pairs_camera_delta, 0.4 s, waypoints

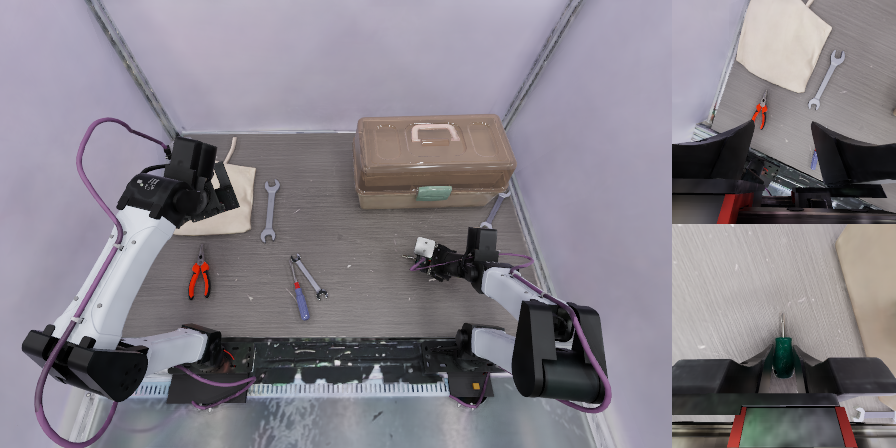R 241 103 904, -65 -8 76, 32 -93 17, 32. L -293 -35 733, -31 -13 94, 91 -34 24, 90. Camera 864, -1 -49 -87

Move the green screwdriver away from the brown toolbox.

R: position x=+0 y=+6 z=+0 rotation rx=-1.2 ry=+0.1 rz=+0.0 grip=+17 | L: position x=+0 y=+0 z=+0 rotation rx=+0.1 ry=+0.0 rz=+0.0
